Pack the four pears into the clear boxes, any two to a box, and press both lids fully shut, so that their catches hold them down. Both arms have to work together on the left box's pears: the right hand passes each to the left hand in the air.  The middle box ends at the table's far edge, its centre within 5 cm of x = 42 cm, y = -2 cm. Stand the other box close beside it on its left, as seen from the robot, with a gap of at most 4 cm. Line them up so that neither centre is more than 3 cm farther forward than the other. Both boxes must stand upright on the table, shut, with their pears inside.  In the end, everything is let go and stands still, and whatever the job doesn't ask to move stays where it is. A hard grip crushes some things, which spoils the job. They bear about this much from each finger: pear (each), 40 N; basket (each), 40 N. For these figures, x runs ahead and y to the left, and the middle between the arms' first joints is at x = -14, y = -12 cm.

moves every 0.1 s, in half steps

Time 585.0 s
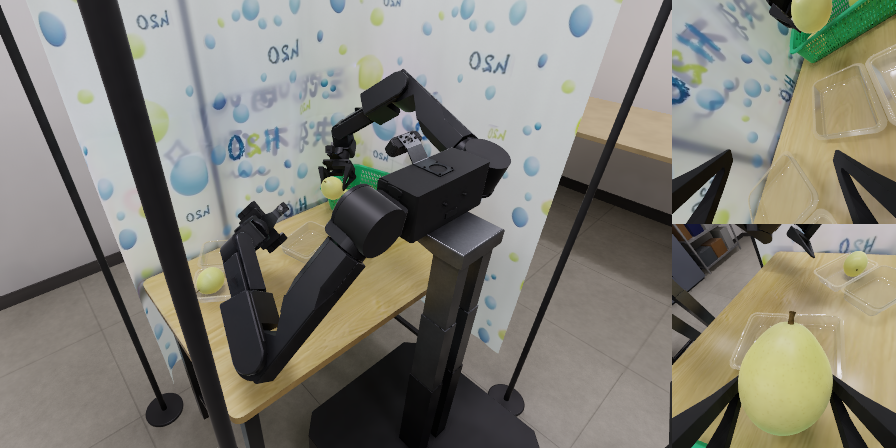C534 R494666548474552419410518540075e545583561 L451664501514535593564568465094e456671387

R453482450483530495500 L538458530509534522500
R461488449485528492500 L542458531507534519500
R464490448487528490500 L539460533507532519500
R463478450487526492500e493476483 L538462530509530518500
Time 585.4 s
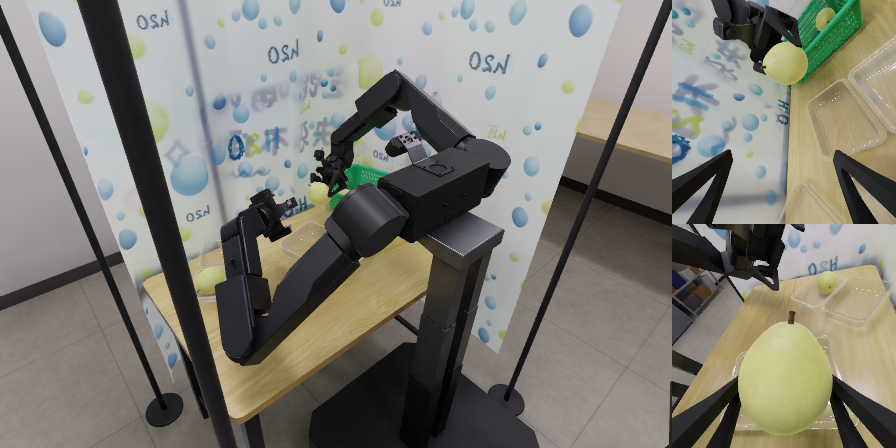C534 R485666537457544421424530558075e540583557 L459658506531535589545577455094e449668395

R459472453489526494500e502474488 L538466528510528516500
R459468451484528497500 L527472521507520509500
R472474457488522496500 L516478513505512507500
R478476460492514497500e511482498 L507486507503506507500
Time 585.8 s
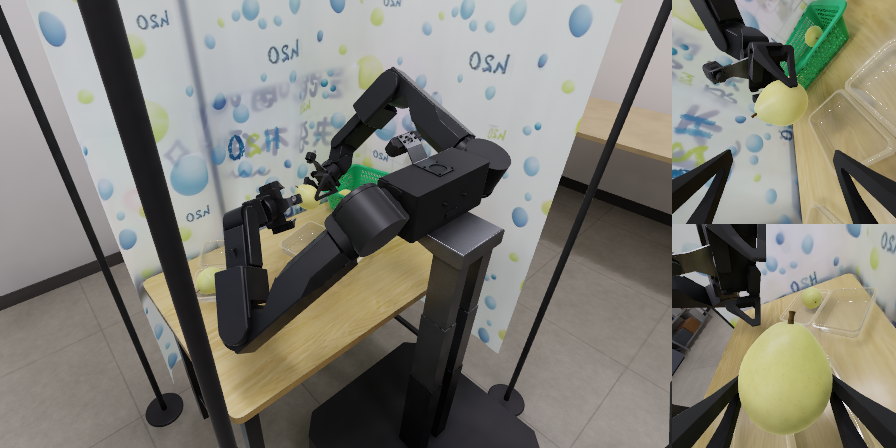C534 R477664528444539427438539568075e538581555 L464655509539534586534581452094e446667401

R480478471494512497500e524490514 L505488505
R479470480488514502500 L503486505
R487480490492512501500 L501488504
R489484490496510501500e527502522 L502488502
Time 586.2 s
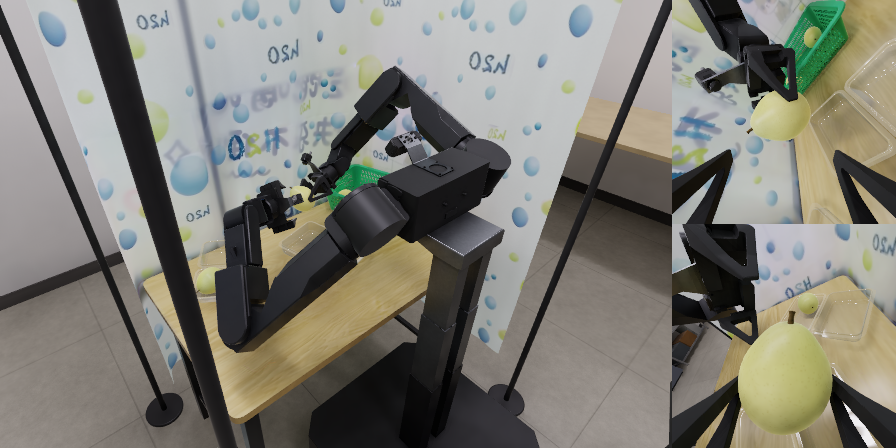C534 R473663524439539431445542572075e540581556 L464655510540534585534581452094e446667402

R492484489496508501500e532506527 L502490502
R491476493489508504500 L502488502
R494484497496506501500 L502492502
R489484494496508501500e523506520 L502494500
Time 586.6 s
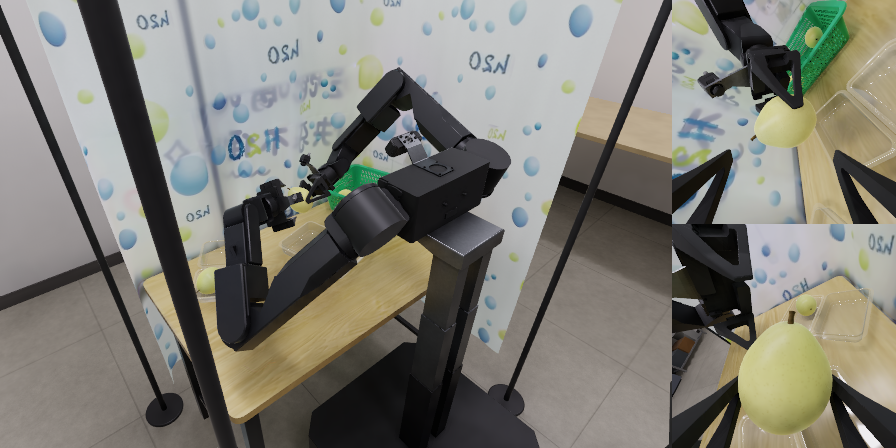C534 R471663522436538433449544574075e542582558 L464654510540534585533582453094e445667402

R489482490494508501500e526510524
R495478495489506504500
R499486506
R497484508
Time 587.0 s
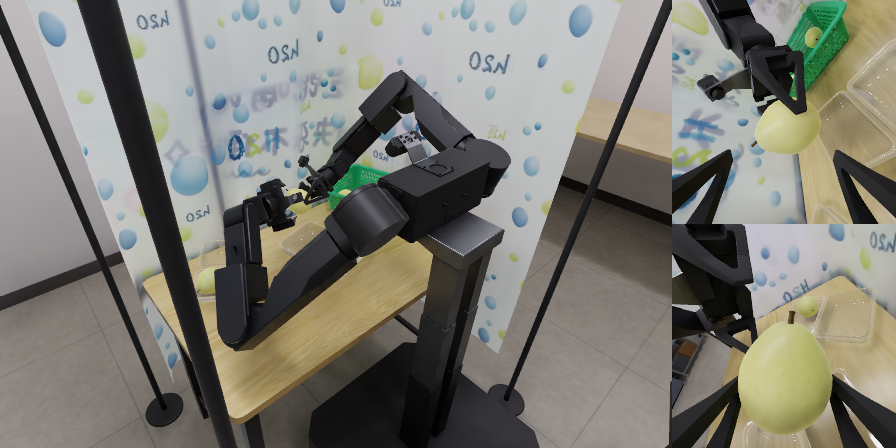C534 R470662520435536433450547573075e544584561 L464654510540534585533582453094e445667403

R496484510
R496484510
R496484510
R499488508
R499490506
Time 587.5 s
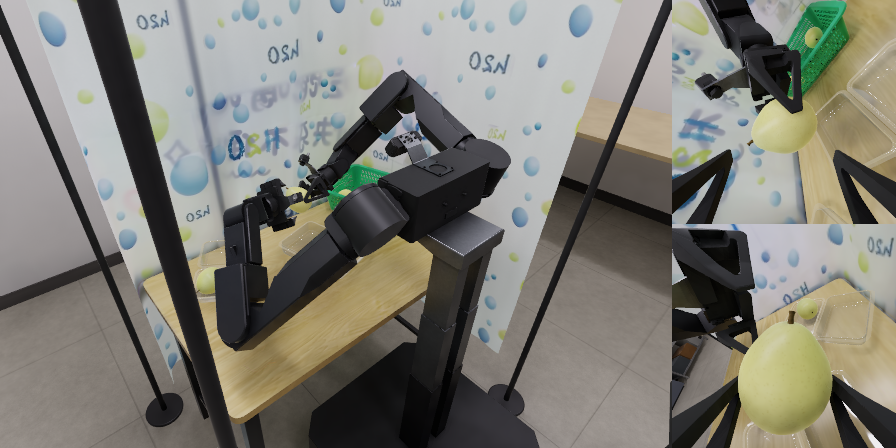C534 R470661521435535433451547573075e545583561 L464654510540534585532582453094e445667403

R498494502
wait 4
L507510519500500500505
L514520539500500500505
L521526556
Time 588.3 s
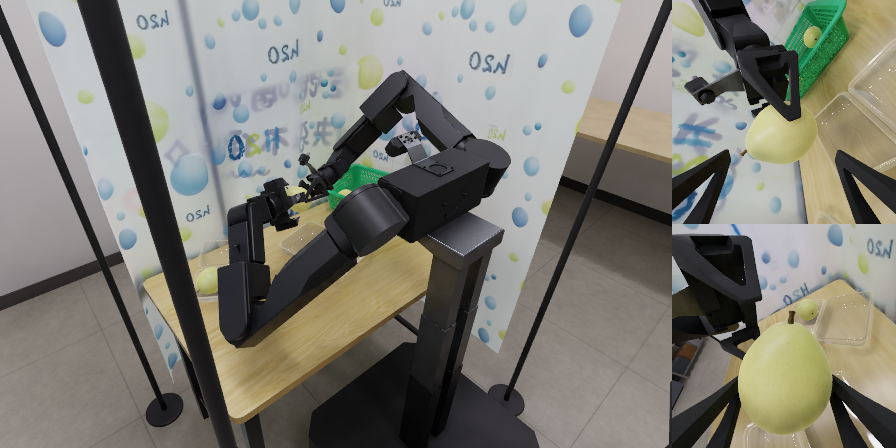C534 R470661521434535433450547573075e546584561 L467656514540534585531582452098e446669407

Re518512517 L521528560
Re521514520 L512524551
L510520540
R505508495 L504520525
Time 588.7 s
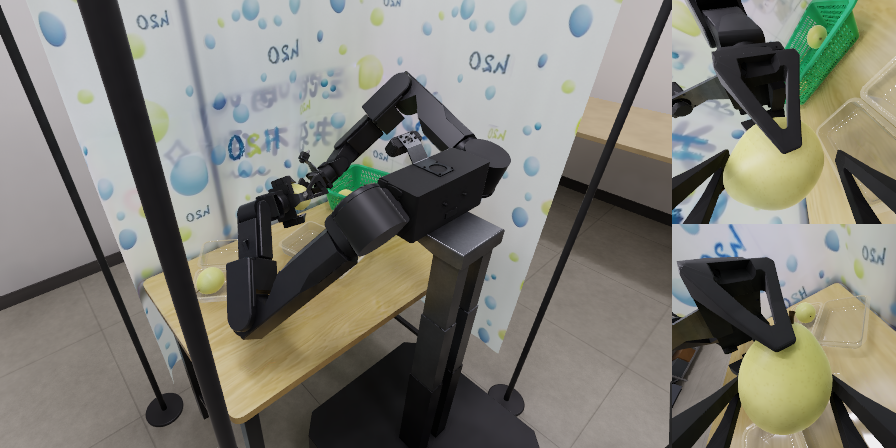C534 R470659522433534434451547574075e548585563 L471658523541533585532583453098e447673415

R503506494 L501514518
R503504496 L496510512498498500494
R501502496e509510509 L495508507498498500494
Re509508509 L493508505498498500489
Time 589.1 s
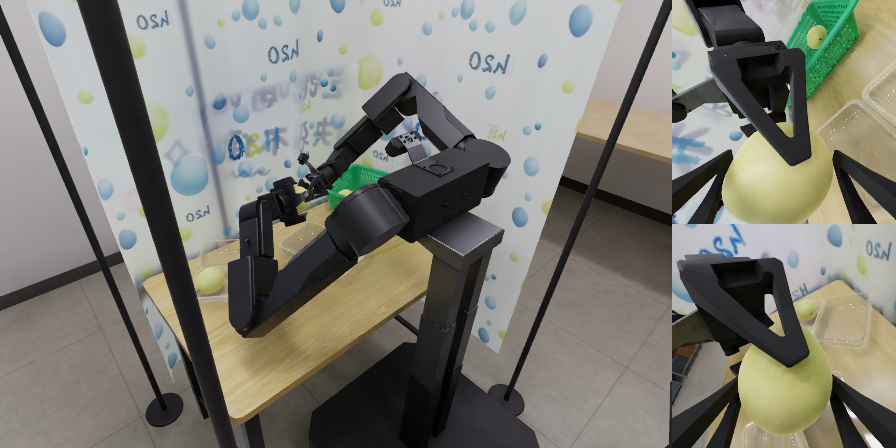C534 R470660521434535433450546573075e548585564 L471659524541533585532582453091e447673417

L495508505498498500489
R501500508 L493508505498498500489
R501500508 L495508505498498498489
R501500506 L493508503498498500494
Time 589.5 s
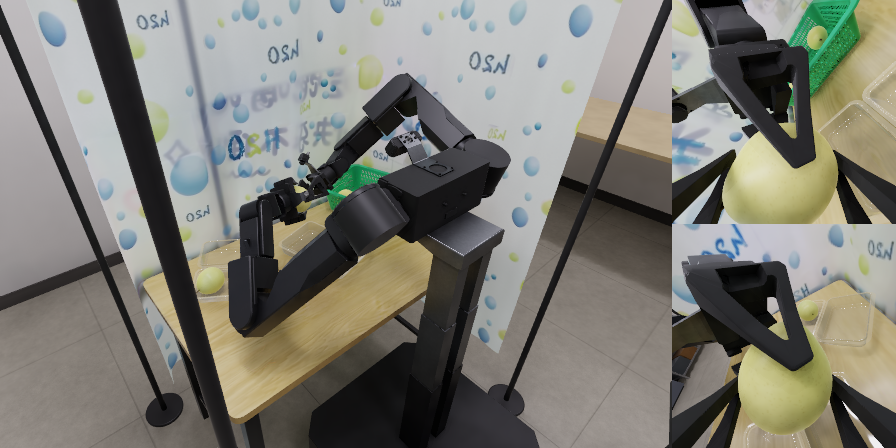C534 R470660521434534433450547573075e549586564 L472659524541533585532582453086e447673417

R499498506 L494508501498498500494
R499498504502502502516 L492508501498498500494
R500498502502502502516 L492506499498498500504
R502500498500500498511
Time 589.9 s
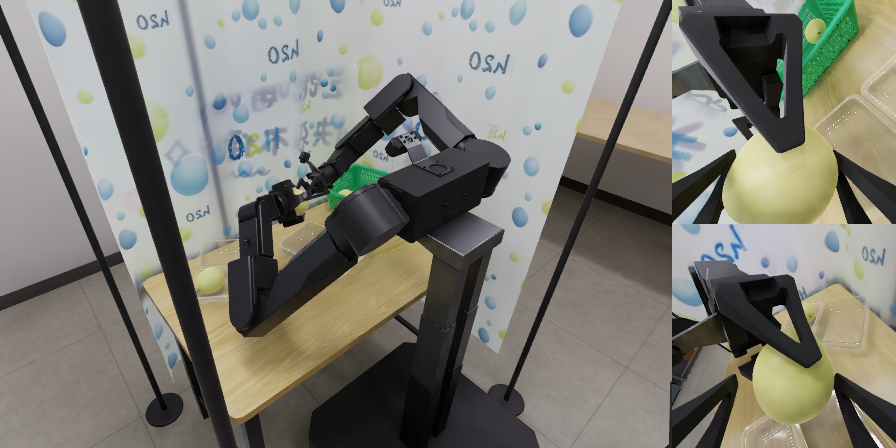C534 R470659522433534434451546574089e550586565 L470662525540535585533581451086e447673417

R501504492 L507490497
R499504494 L507490497
R499504494 L507492497
R501502496 L502494498
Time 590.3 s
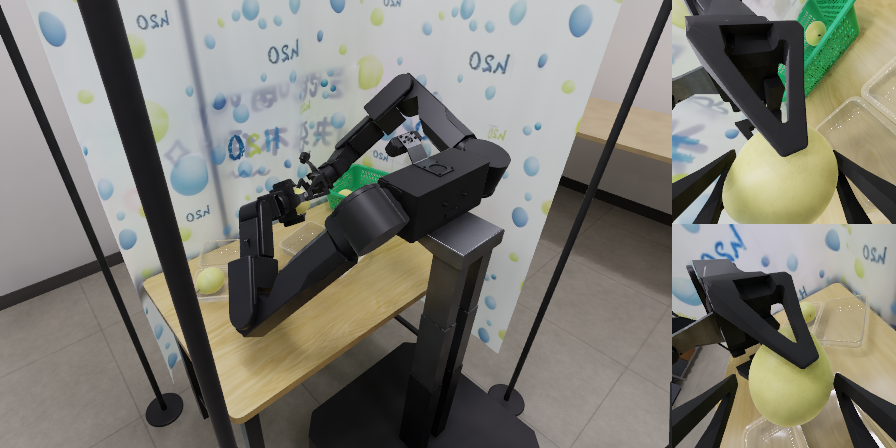C534 R470660522433534434451546574089e550586565 L471661525541534585532581452086e447673417

R520494515 L500496500
R537484536
R550484557505500495500 L492498489500498498500
R556488568512502490500 L479502476
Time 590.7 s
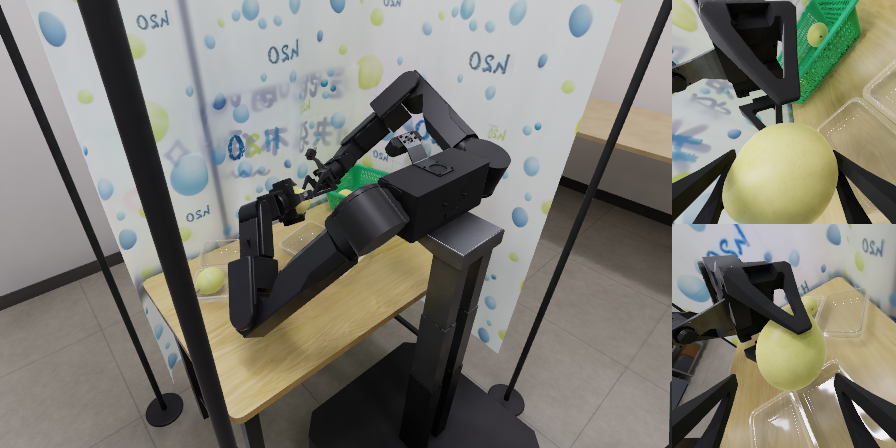C534 R477658527436537433451548573089e555584567 L470660524541533585533582453086e447673416

R545490558511502492500 L478504470496496497500
R549500550512500488500 L472510469494490497500
R554512553517500480500 L476506470495490491500
R552508555517500480500 L476510470494490489500
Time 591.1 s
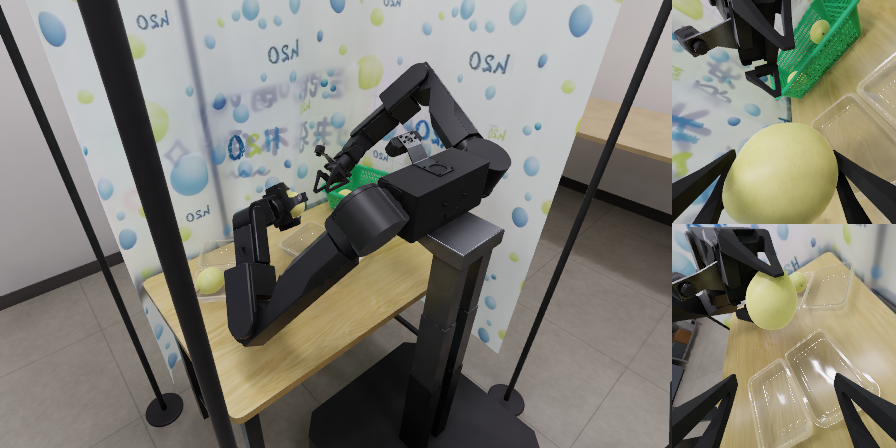C534 R488660536442550436455546577089e562578567 L466661519537533587540579453086e448673410

R550504555515502482500 L474512474494484489500
R550510557515502480500 L473512478492480485500
R550510555515502480500 L479516478492482485500
R547508558517502482500 L479514480492482485500
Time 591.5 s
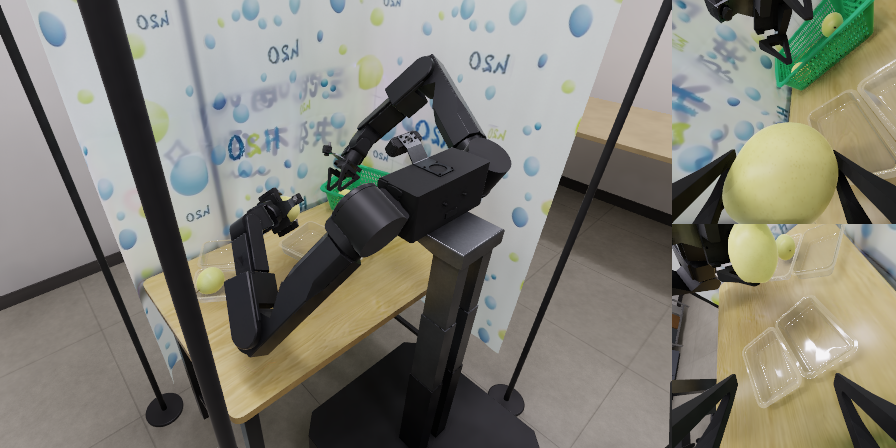C534 R498664544452565441461545581089e565573566 L462662515529533590554572456086e451675404

R551508561517502480500 L477514480491480482500
R547508558517502482500 L477516480492482485500
R545508560517504482505 L479516478492484485500
R548508564519502481505 L479514478491482482500
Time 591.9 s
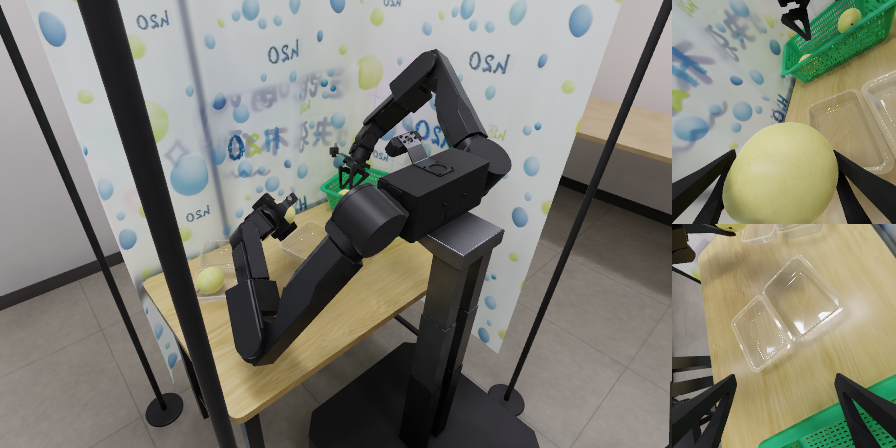C534 R509667553464578448467542585092e566570565 L458664512521534592568562461086e454676399

R547508562519502483500 L477514480490482486500
R545508562519502483500 L481512479492482487500
R553510563520500479500 L481512479492482485500
R549508562519500481500 L487512480494484485500
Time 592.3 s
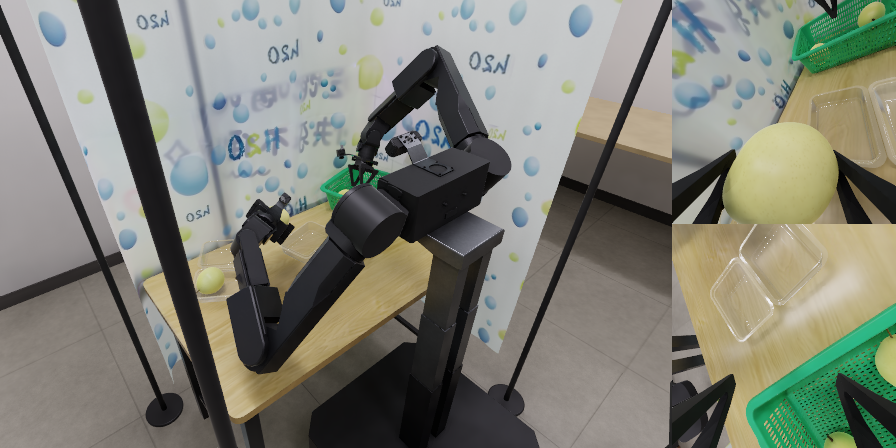C534 R519671562477587456473537589093e567568564 L453667508512537592580551469086e457676394

R547508562519500481500 L483512479492484485500
R549510562522498477500 L483510477493482483500
R544508558519500481500 L483510481492484487500
R540506553522498477500e491492493 L483510477492482485500
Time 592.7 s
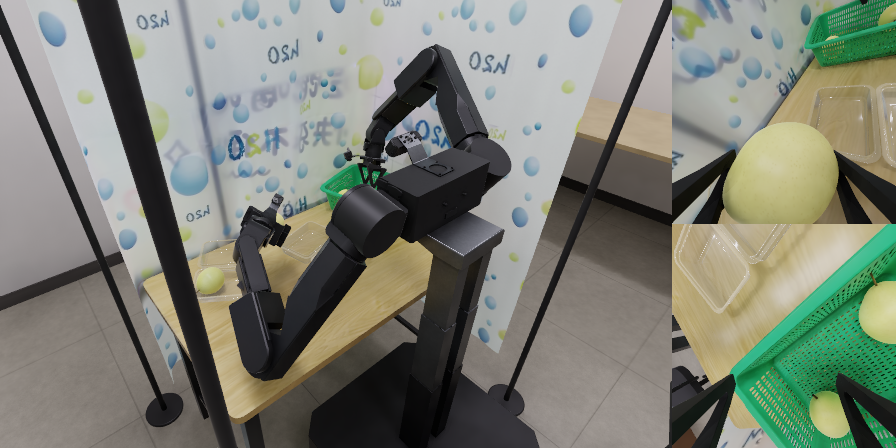C534 R530674571492594466478532592093e566567563 L449669505504540591590539479086e459677391

R544508556527496470500e482492487 L480512475491476480500
R535508548527496470500 L478514470489474478500
R528506543527494468500 L482514475492476476500
R525504536527494468500 L481510477494476477500
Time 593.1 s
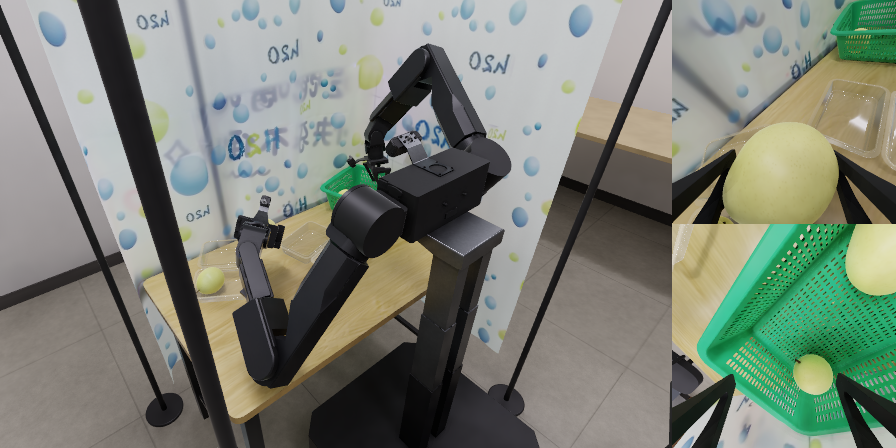C534 R538677579514597483482520596093e560567560 L443672499492548588597522496086e463678387

R523506536527496470500e468502487 L481512477492476476500
R528508531523496467500e477510494 L485514479492476476500
R524512526521496469500 L487512482494476477500
R521518520519494471500 L487512480496476475500
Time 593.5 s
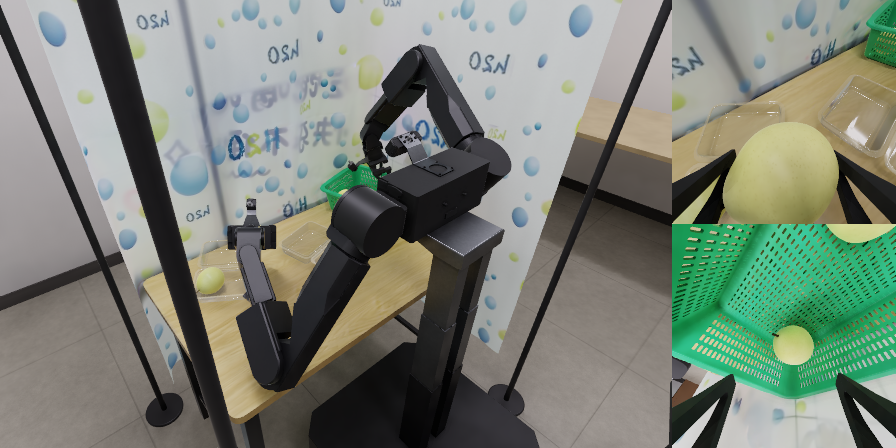C534 R543678586535594500484506599093e555568558 L437675494484556581599506516086e465679386

R520518517517492470500e475524502 L485512479494476475500
R522512518514496478500e503522517 L485512481494476475500
R508516503505500493500 L484510483496476477500
R508510503 L484512483496476477500
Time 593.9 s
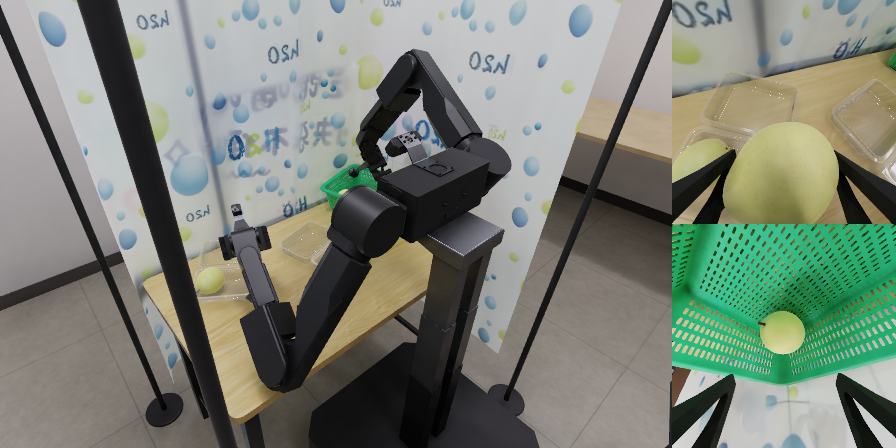C534 R546679589547588509483499598093e552570558 L432678488479565573593490536086e468682387

R506508501e521510520 L482514483494476477500
R506508499e529512523 L482522483494476477500e492494497
R505512495 L480522487497478481500e487486492
R506508499 L488522488492488489500
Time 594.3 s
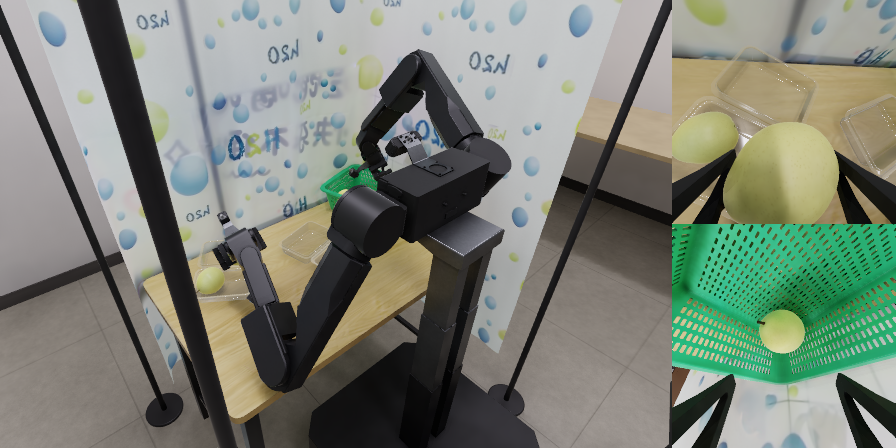C534 R547679589548587510482499598093e555571560 L428682484477570567582477552086e468682387

R502506498 L486522486491490491500
R504504501e522510518 L485522490495492491500
Re527510519 L487520490495492491500e482476483
R501506496 L487518490495492493500e479472480
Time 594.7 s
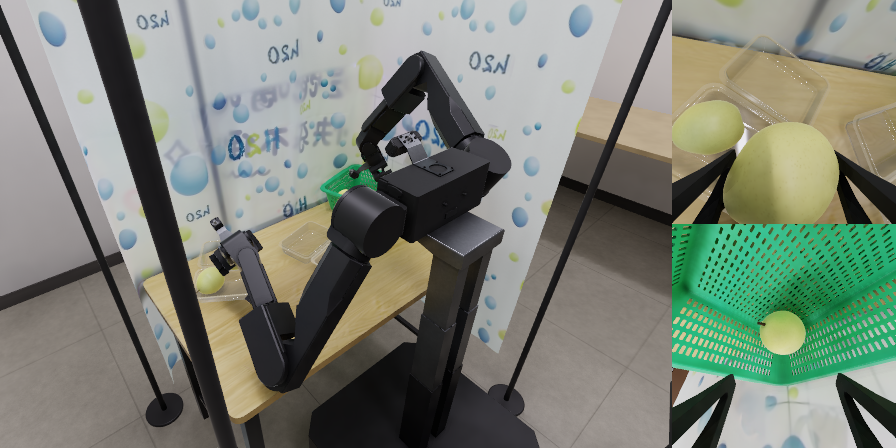C534 R547680589548587509482499598093e557572562 L426685483477573564576472559086e467681386

L490518488490498496500
L497516493497498495500
L497514495497496495500
Re520506513 L495518493495494493500e486480488
